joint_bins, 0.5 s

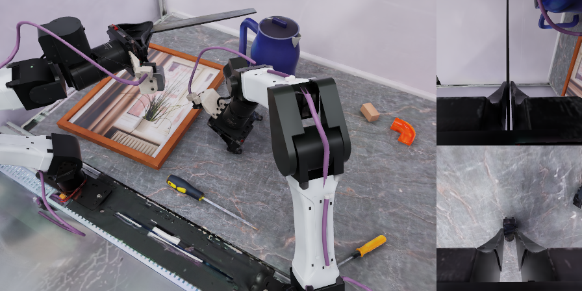R joints 45 122 90 -45 -14 -44, 292 13 21, -2 33 -94, 100 1 -1, 18. L joints -39 34 33 1 -19 90, 266 206 321, 94 -35 0, 0 0 -100, 5. Camera -205 -227 716, 54 31 -78, 50 -87 0

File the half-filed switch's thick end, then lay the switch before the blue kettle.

128 100 118 136 129 131 0 128 128 128 128 128 128 0
